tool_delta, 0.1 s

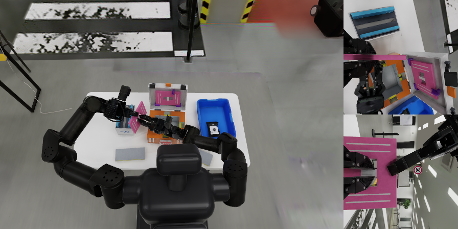R -174 1111 592, -92 -7 38, 38 0 92, 14. L -195 1053 592, 29 88 39, 92 -13 -38, 12. Camera 1339, 2 87 49, 100 -2 0

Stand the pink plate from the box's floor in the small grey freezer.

R500499500501500500517 L500499500500500500488
